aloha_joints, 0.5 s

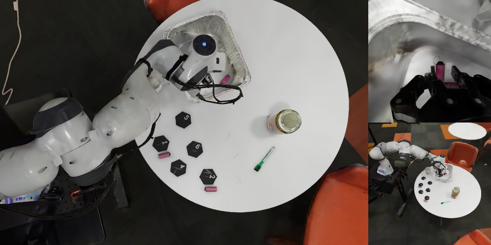R joints -3 67 27 -72 -33 130 5, 694 203 32, -3 -1 -100, -44 90 1, 41. Camera 564 -71 1207, 2 9 -100, 96 -28 0
[-0.058, 1.173, 0.475, -1.262, -0.583, 2.264, 0.087, 0.47]

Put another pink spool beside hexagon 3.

[-0.046, 1.210, 0.465, -1.224, -0.603, 2.296, 0.082, 0.45]
